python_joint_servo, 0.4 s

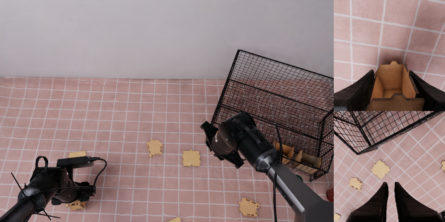R joints 27 95 -76 -2 65 78, 312 -134 154, 13 7 -99, -75 -64 -15, 12. L joints -5 85 -33 -5 41 -9, 207 274 34, 1 0 -100, 12 -99 0, 51. Camera 18 8 939, 47 0 -88, 0 -100 1
right.servo_j([0.471, 1.664, -1.318, -0.030, 1.135, 1.367])
right.gripper.move(0.012)
left.servo_j([-0.095, 1.491, -0.580, -0.084, 0.707, -0.158])
left.gripper.move(0.051)

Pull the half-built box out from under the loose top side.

right.gripper.move(0.011)
left.servo_j([-0.091, 1.326, -0.370, -0.087, 0.668, -0.161])
left.gripper.move(0.040)
